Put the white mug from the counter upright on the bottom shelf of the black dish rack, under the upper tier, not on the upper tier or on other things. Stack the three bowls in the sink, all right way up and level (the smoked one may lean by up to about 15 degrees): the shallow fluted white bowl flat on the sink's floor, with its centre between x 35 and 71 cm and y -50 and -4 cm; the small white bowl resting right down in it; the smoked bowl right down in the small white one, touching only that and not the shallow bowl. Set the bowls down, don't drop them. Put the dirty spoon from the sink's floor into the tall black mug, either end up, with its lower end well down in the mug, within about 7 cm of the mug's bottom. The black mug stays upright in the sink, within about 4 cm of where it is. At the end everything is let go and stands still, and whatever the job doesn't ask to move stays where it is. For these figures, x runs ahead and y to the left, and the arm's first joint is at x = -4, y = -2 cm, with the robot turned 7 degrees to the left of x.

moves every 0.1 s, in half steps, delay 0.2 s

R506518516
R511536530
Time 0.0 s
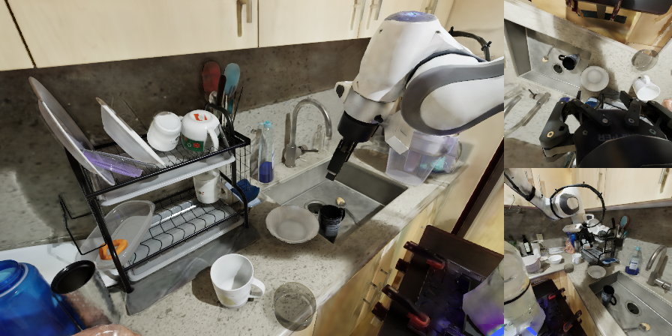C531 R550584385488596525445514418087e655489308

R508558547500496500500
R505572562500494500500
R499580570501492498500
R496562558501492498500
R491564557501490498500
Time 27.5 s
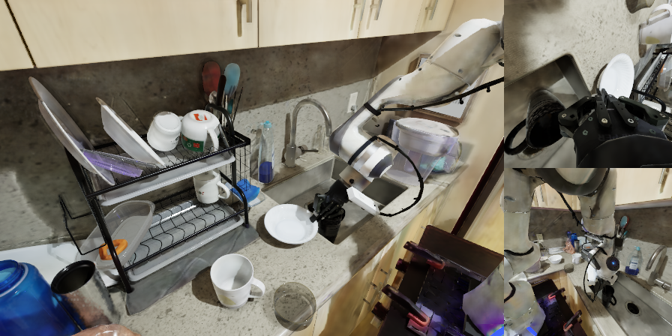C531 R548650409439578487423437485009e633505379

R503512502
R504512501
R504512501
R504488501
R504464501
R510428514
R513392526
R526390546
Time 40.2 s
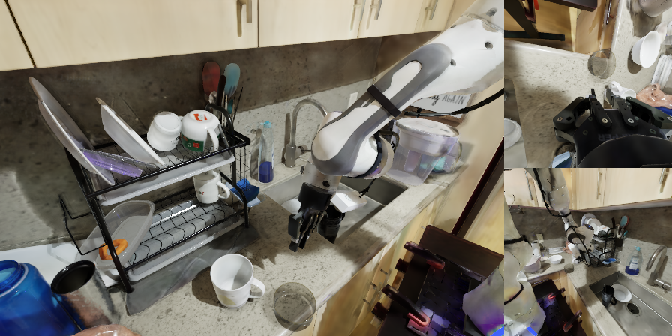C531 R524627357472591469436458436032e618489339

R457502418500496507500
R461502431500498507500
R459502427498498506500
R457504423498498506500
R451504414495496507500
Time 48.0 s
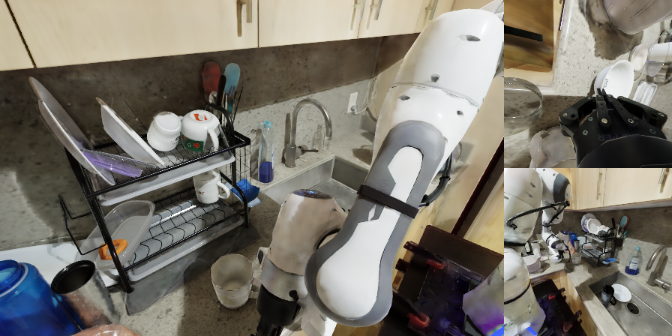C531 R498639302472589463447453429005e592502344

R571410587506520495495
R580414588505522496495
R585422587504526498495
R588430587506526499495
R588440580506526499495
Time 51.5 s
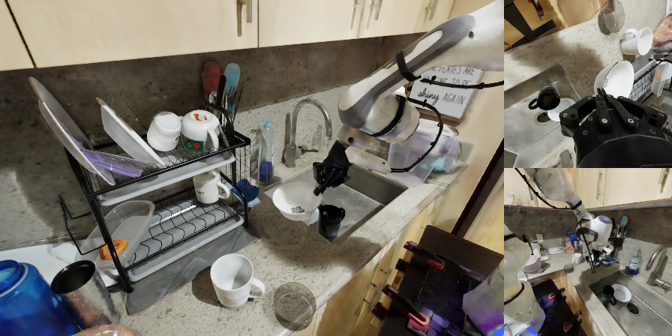C531 R546614401457590491412456480005e628486330

R515514579
R516518588499502504495
R511514574
R512520577499502504495
R514522581500502503495
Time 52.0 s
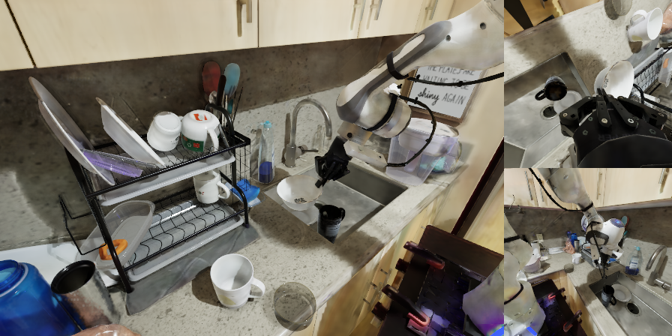C531 R551617415457590492412456485005e627487341

R515526589502502504495
R511520574
R510526576502502504495
R510532579
R513536585500502503495
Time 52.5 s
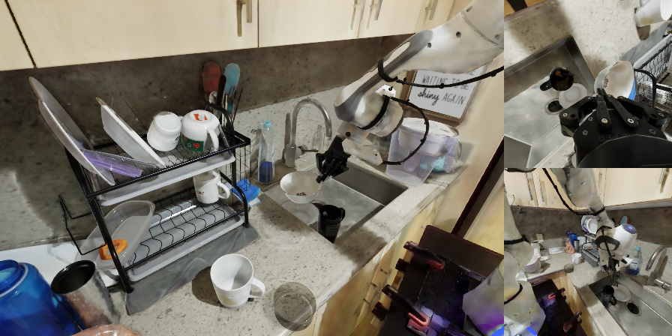C531 R555623430456590494411456489005e626491354

R509530570
R510538573501502506495
R510544573
R510550579502500504495e489544571
R505540565e489538556
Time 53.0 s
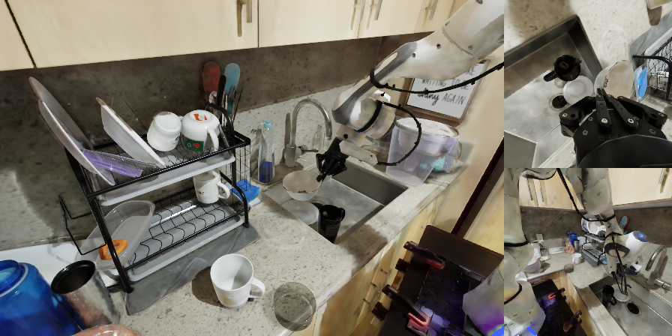C531 R559630442456590495410456492005e625496365

R504546564502500504495
R499554560
R498562562502500504495
R497552552
R495558548
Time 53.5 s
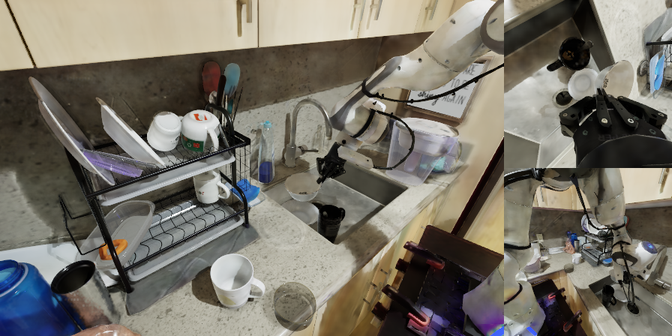C531 R562640451457590496410456494005e624503375

R495564545504498505495
R496574547504498505495
R495558538504498505495
R493558534503500507495
R492552529503500507495
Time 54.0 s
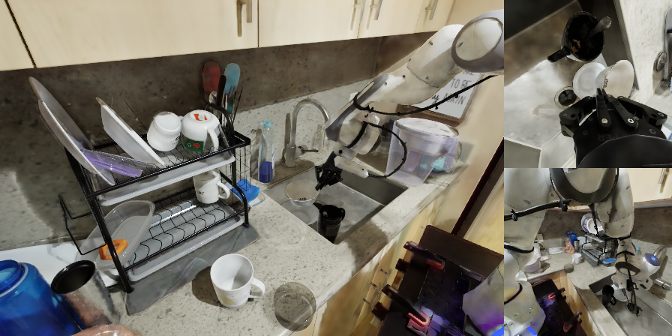C531 R564655458457590496410457495005e623513385

R491546526503500507495
R491538523503498507495
R489528522501498508495
R489514519501500508495
R490508517504500508495
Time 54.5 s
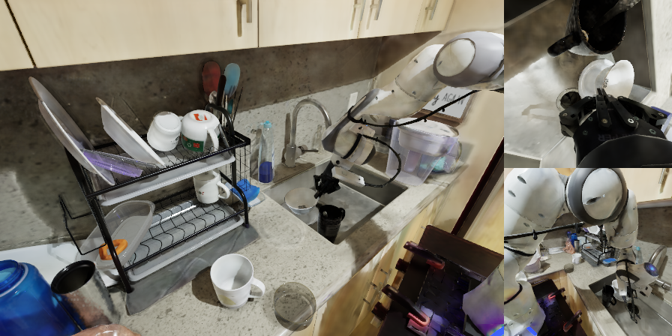C531 R565665460458591496409458495005e622521391

R491504516504500508495
R488504514504500508495
R486504512501500508495
R486504512501500508495
R486504512501500508495
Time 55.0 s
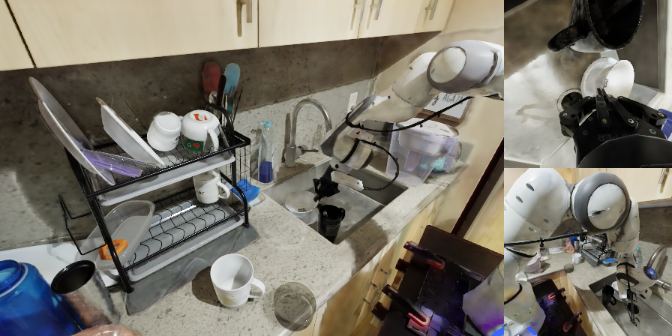C531 R565670461458591496409458495005e621525394

R487498511503498510495
R487492511503498510495
R487486511503500510495
R486482510503500510495
R486482510503500510495
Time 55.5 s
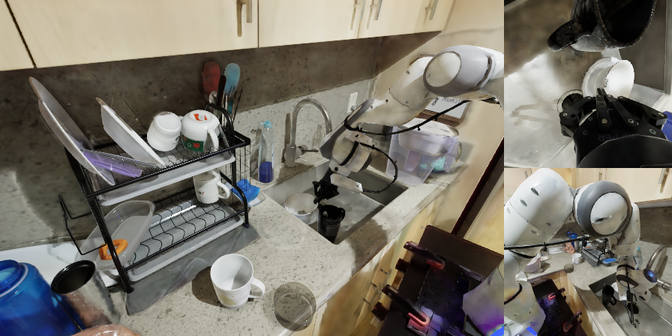C531 R565673462458591496409458495005e621527395

R484482508501500508495
R487484508501502508495
R492488504
R497492500
R500496497
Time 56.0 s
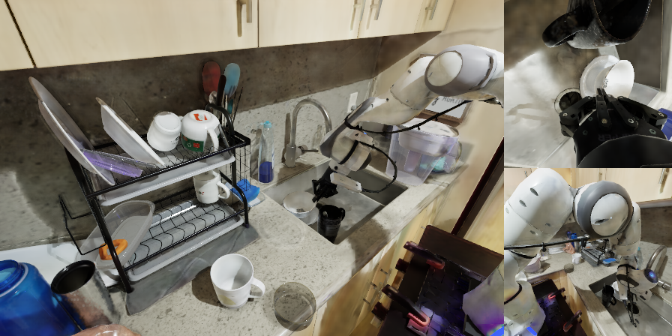C531 R564672463455589497411455495005e622527396

R500498497
R501498496
R501498496
R501498496
R501498496
R501498496
R501498496
R501498496
R501498496
R501498496
R501498496
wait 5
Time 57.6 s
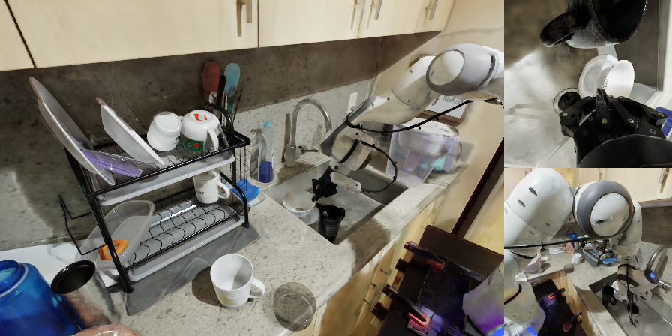C531 R563671463454589497411454495005e623527396

hold
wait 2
R498510503500500507495
R494520505500500514495
R491540506499498519495
R491560509499498519495
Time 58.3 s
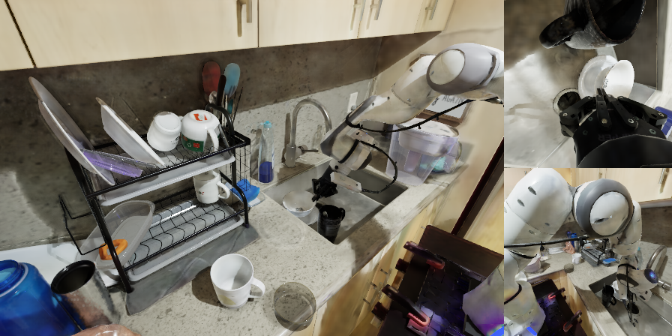C531 R563671463454589497412453495005e623527396

R494568513498498516495
R490568517501500513495
R487556522503500510495
R484546523504500508495
R484530526505500506495
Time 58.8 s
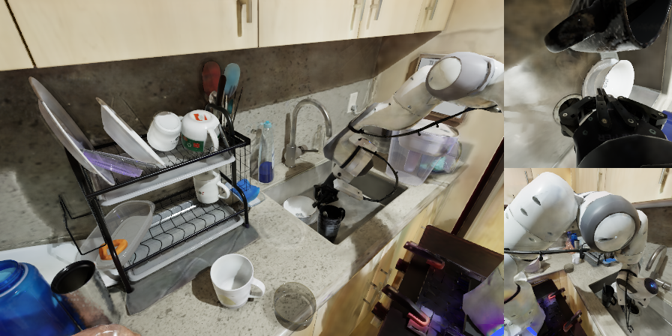C531 R564679460448585495415448496005e627532399

R486522527505500506495
R489516526504502505514
R491514523505502503514
R492514521505502503513
R492514519
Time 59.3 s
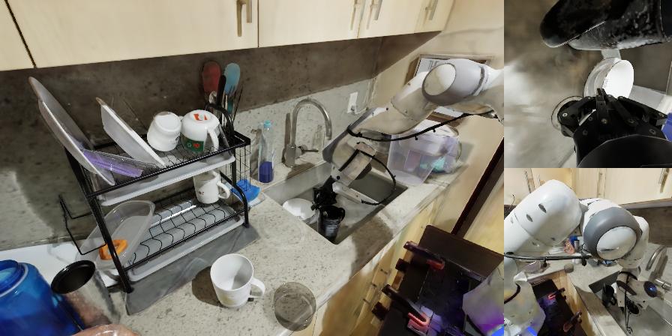C531 R563682461447585495415447495010e627536401

R494516515
R499514512
R500512507
R502506504
hold
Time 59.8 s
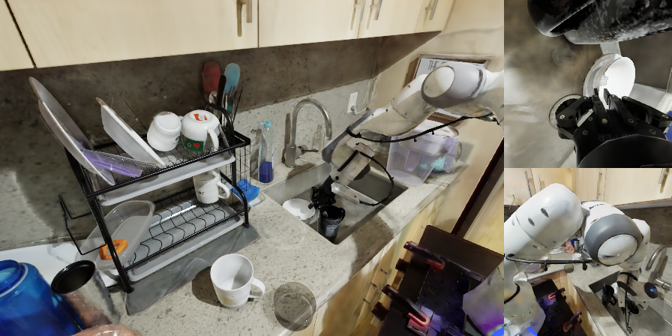C531 R562683463446584496416446495019e628538402

hold
R501496498
R511476498
R526454499
R533422499
R540392492
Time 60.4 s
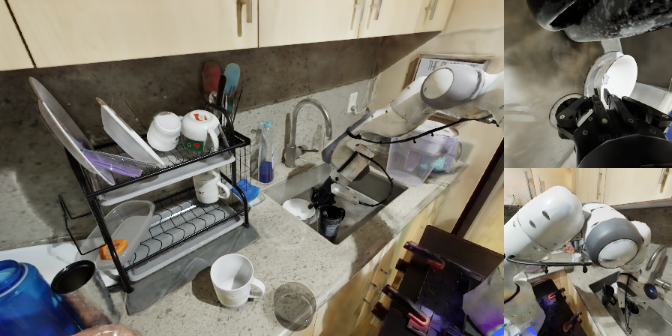C531 R562683465446584498416446495019e629537401

R535362471496494495500
R526342452494492488500
R510338421494490481500
R510380421492492480500
R501388402493492475500
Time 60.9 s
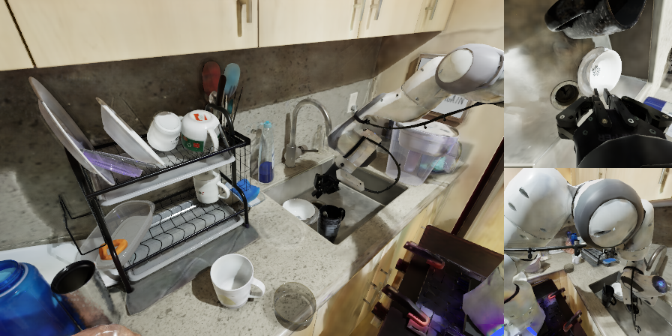C531 R565665468445584499417445492019e630526396

R492398384494490474500
R483396368494490471500
R475396352496490470500
R490422383495494477500
R492426379497494476500
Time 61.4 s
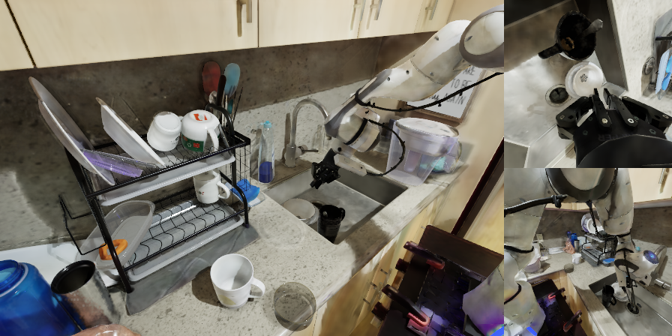C531 R558646454454589497412454487019e624509381

R502442391496496478504
R499448391496496478500
R496452392498496479500
R502460411498498482500
R502464411498498482500
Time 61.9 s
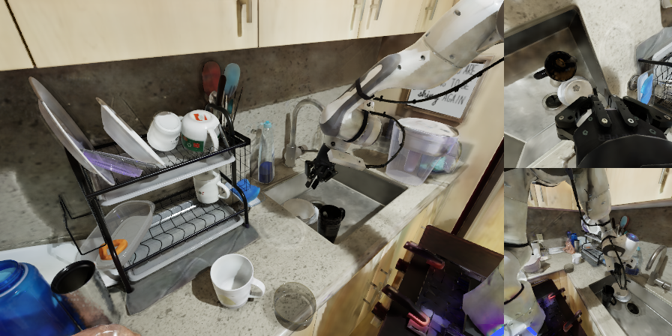C531 R550634437463593495409463482023e620498366

R503468409498498482500
R498468403499498480500
R501472415498498482500
R499472411500498483500
R499474408500498483500
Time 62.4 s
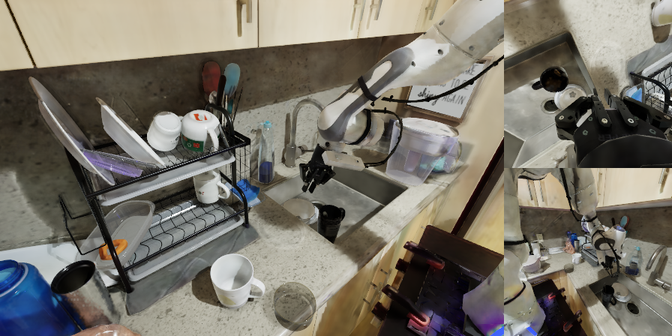C531 R544628423470595495407469479023e619493356

R497476400498498482500
R503480414499498484500
R501482412500498483506
R502484411500498483506
R498484403501498481505
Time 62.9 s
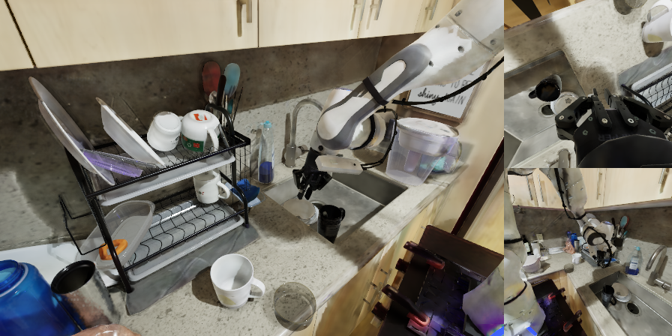C531 R538625408475597495407474475024e619490348

R502486418502500484500
R502486418502500484500
R503488416503500482500
R500488410503500482500
R504490425504500483500
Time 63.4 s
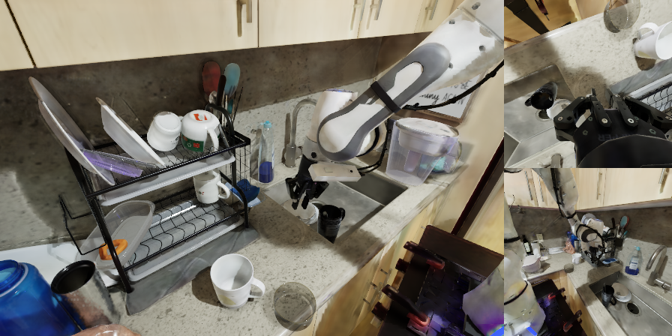C531 R531623394480598495406479472029e619489342

R503490424504500483500
R504490422504500483500
R499492416504500483500
R504492429505500486500
R501492430506500485500
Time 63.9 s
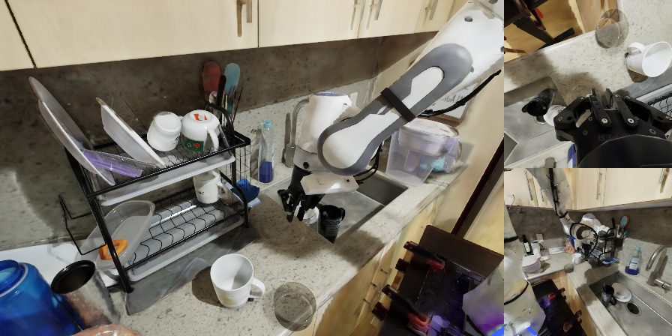C531 R526621379485599495406484470029e619488338

R499490428506500485500
R494490422507500483505
R495490438506502485500
R492490438506502485500
R489494436506500485500
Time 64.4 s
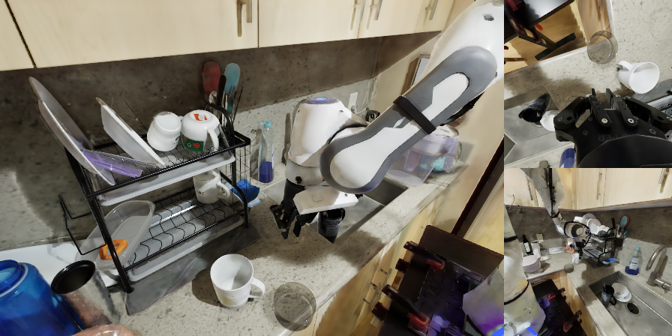C531 R521621363489599496406489467032e618488334

R485496428507500483500
R487500439506500485500
R484508440506500482500
R482516438507500480500
R477520432508498479500
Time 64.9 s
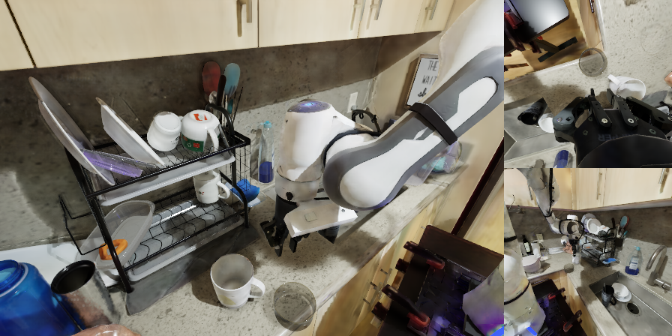C531 R516619349494600498407494464034e616488333

R481520444506500482500
R483534448508498479500
R489544460512496476500
R490550466512496476500
R489550470511498478500
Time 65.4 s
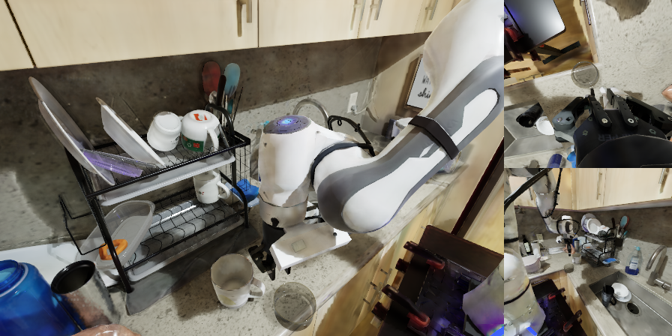C531 R511622336502600500408502460034e610491336

R493540483511500481500
R498536499513500482500
R502532511513500485500
R506530516512500486500
R508526520512500486500
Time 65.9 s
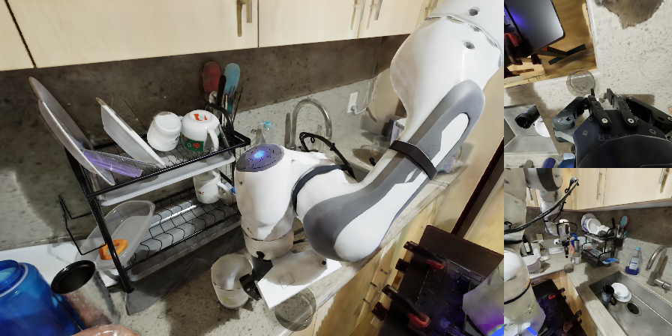C531 R509629328511599502411511456034e600496340

R509524521514500488500
R509522519514500488500
R509522519514500488500
R509518519514502490500
R508512520513502492500
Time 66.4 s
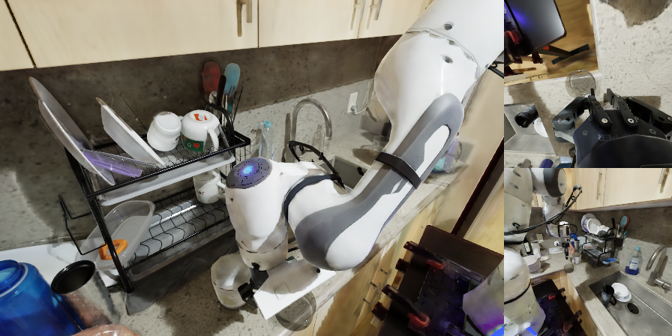C531 R509633327515599504412515454034e596499341

R508508523512504494500
R508502523512504494500
R510502524512504494500
R510500524512504494500
R507502517511502495500
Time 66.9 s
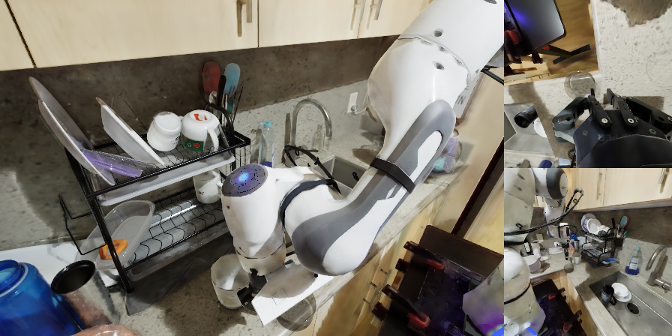C531 R509635327516599505413517454034e594500342

R505502511507502497500
R502502504
hold
hold
hold
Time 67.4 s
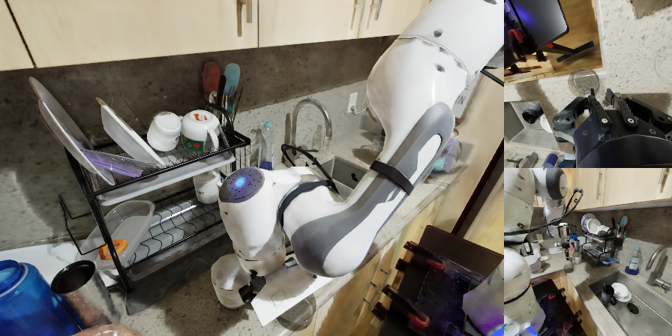C531 R510635330519598509413521456034e593501341

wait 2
R504516501
R506534502
R510552503
R512566504
R510568500
R510566500
R507550497
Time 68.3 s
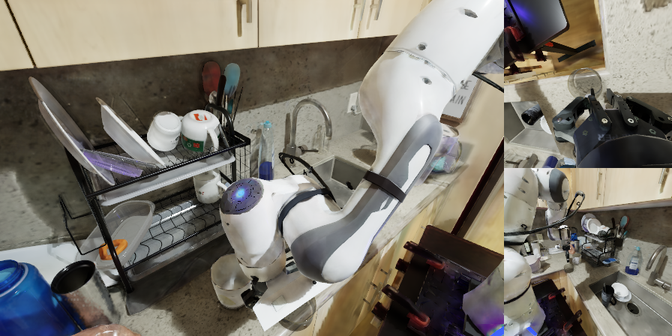C531 R512642331521597510413523456034e590503343

R505536496
R503520495
R502510494
R501504496498500506466
R501502496498500506466
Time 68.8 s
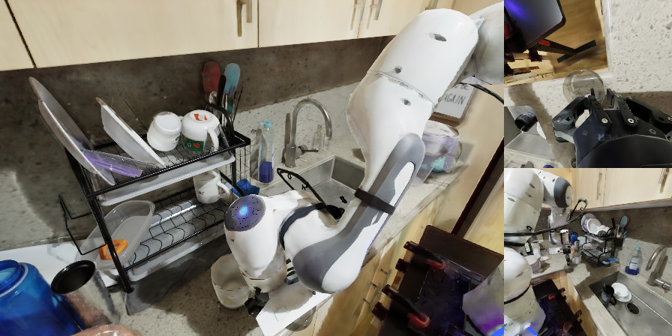C531 R513650332521597510413523456034e586507345

R501502496498500506469
R501502496498500506479
R503500495499500504490
R506500499500500503495
R506500499500500503495
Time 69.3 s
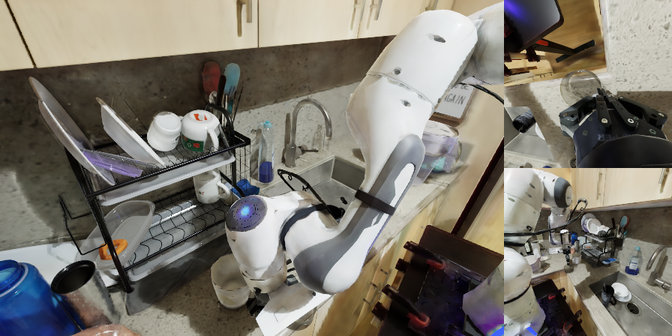C531 R512650331520598509413522456005e586507345

R506500499500500500495
R506500499
R503500500
R503500500
hold
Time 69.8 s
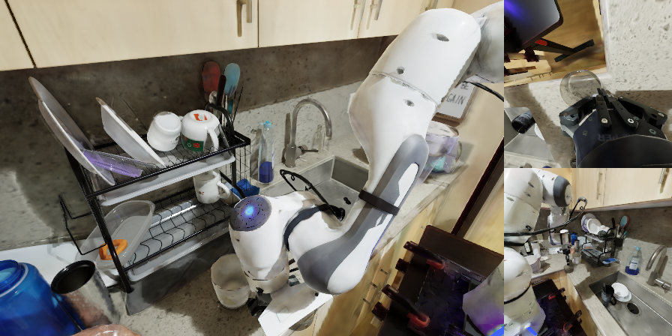C531 R513650331518598509413521456005e588506344

R503476500
R503454500
R528424505
R554398511498504499495
R575398529
R586408549500504497495
R589424561
R569446544
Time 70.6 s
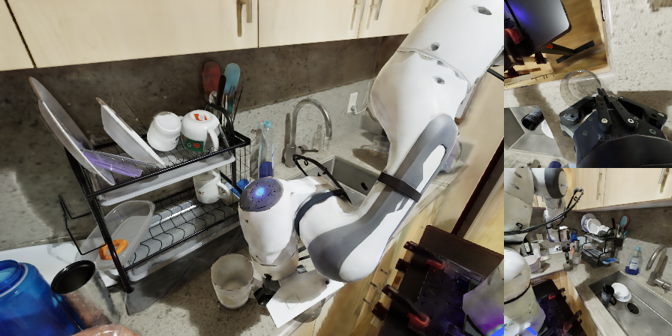C531 R517640333518598509411520459005e595499341

R557456551
R547460555497500498495
R545460568
R532466555
R526468563
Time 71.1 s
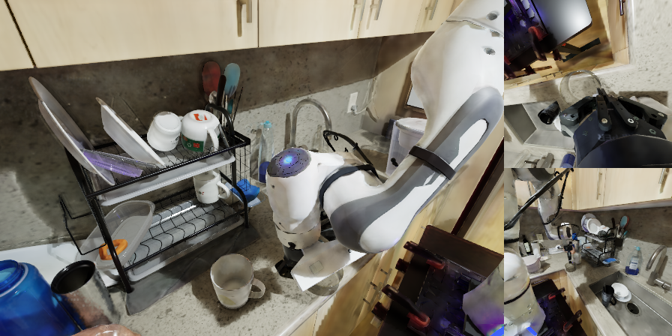C531 R529633344519598510410521461005e608492337

R520470568496498499495
R517468580
R511472564
R509474567494500498495
R505474570494500498495
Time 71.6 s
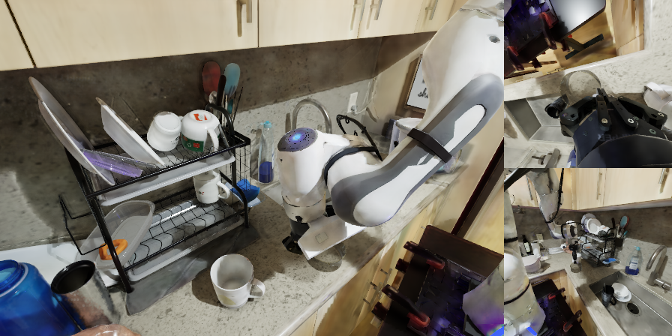C531 R534629358519598511410521463005e613490337

R504472581494498498495
R498474565494498498495
R495474570494498498495
R493476576494498498495
R492476587495498497495
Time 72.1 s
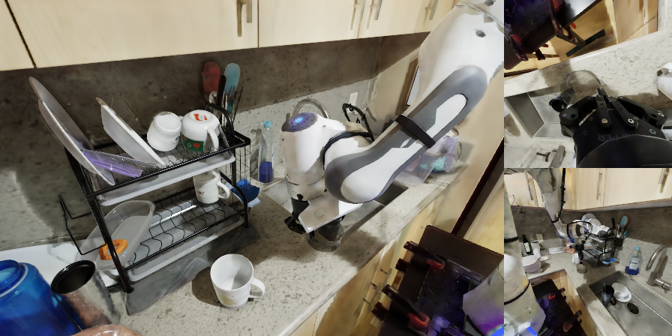C531 R536627372518598510409521464005e615490339

R491480572495496497495
R489486578493496495495
R485492583493496495495
R486494596495496494495
R485496580496496495495
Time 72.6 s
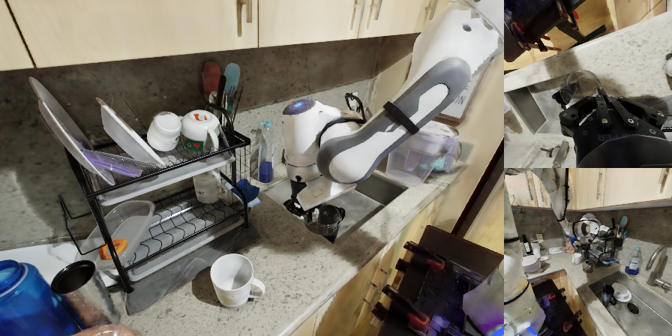C531 R537624385517598509408519466005e615490342

R484498584496496495495
R484500589496496495495
R484498599496498495495
R485500583495498494495
R486504586493498495495
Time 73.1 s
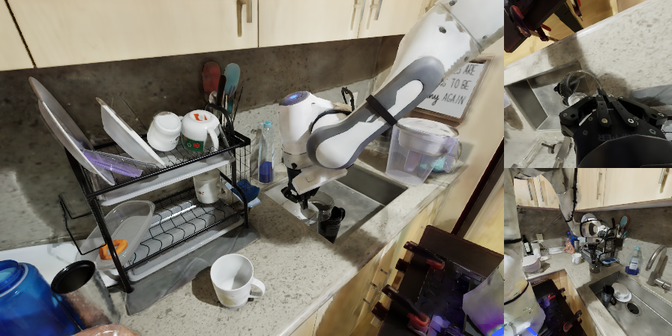C531 R537624399517598509408520467005e613492348

R484508592493498495495
R484508602495498497495
R484508584496498495495
R486514586496498495495
R485518590496500495495
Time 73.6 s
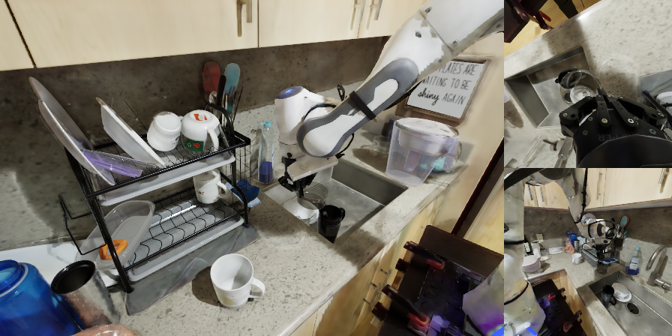C531 R536625414518598509407519469005e610496355

R485522600495502497495
R487518584495500497495
R489526585493502495495
R489534585493504495495
R489540595496504495495
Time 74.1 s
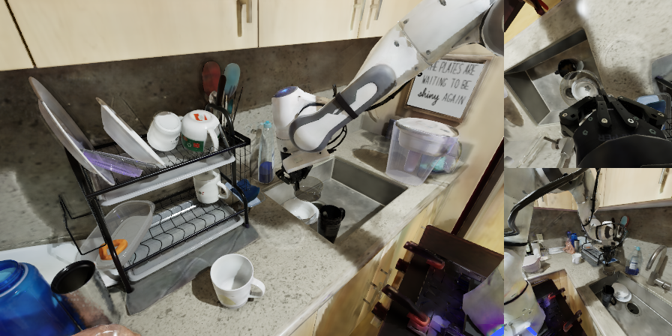C531 R536629429518598508406519473005e606502364

R489534578495502497495
R492544577495504497495
R492550577495506497495
R494558584495510497495
R495548570495508497495
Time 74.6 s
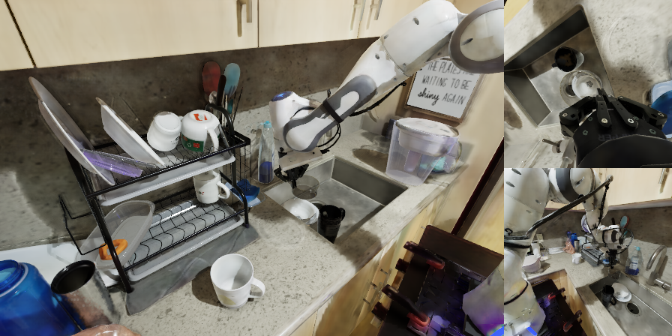C531 R535635440519598507405520478005e603509371

R495556565495510497495
R496564564495512497495
R497572567497516498495
R495560555497514498495
R494566550497516498495
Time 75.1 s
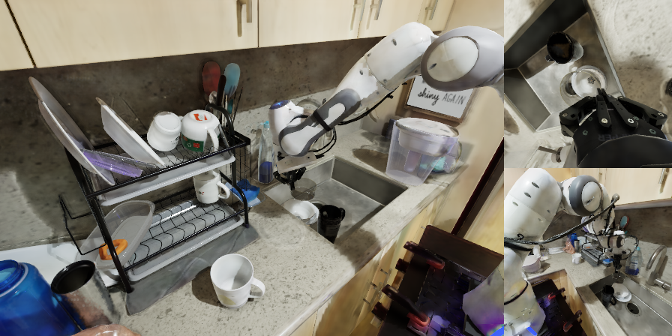C531 R536645450520598505403520484005e599518378

R492566546496518499495
R493564541496518499495
R493560537496516499495
R491548530494514501495
R488540524494514501495
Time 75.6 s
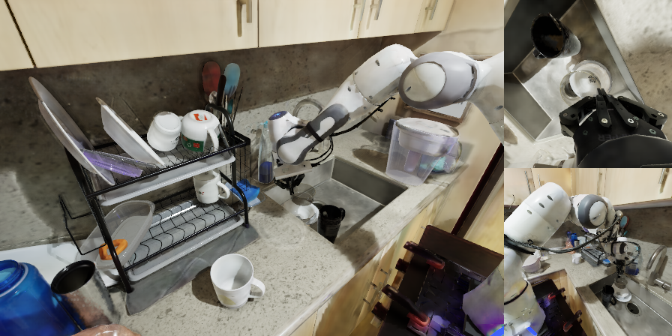C531 R538657457521598504403521492005e596528384

R487534518496514502495
R490528515494512501495
R490526510494512501495
R490524510494510501495
R491524509494510501495
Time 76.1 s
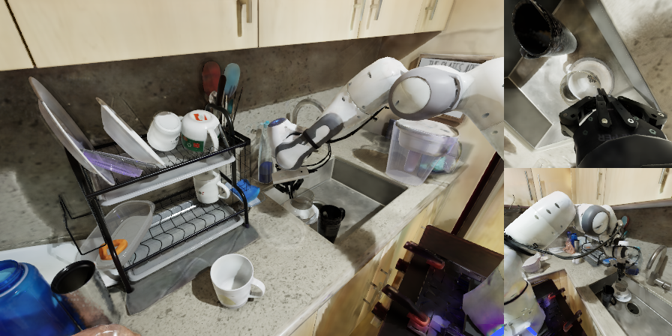C531 R538664460522598503402522499005e594534386

R491524509494510501495
R490520507494510501495
R491514506494508501495
R491508506494506501495
R492504504494504501495
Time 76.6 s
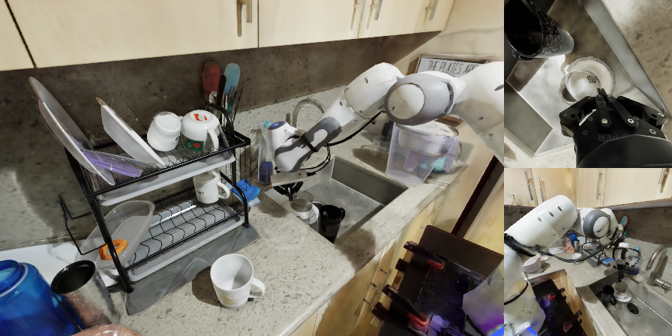C531 R538667460522598502402522502005e594537387

R492502504494504501495
R492502504494504501495
R493502503
R495504504
R496502502
